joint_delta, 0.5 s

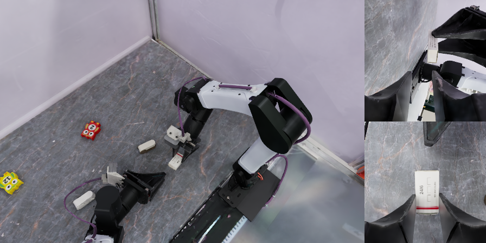R joints -1 86 49 -67 -54 -108, 197 -187 84, -14 81 -57, 98 18 1, 31. L joints -51 109 37 52 26 -80, 193 -100 77, 19 -93 -31, 6 -30 95, 27. Camera -1 8 805, 34 -36 -87, -72 -70 1

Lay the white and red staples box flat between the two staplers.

R497502500502504500498 L486524528526507484490
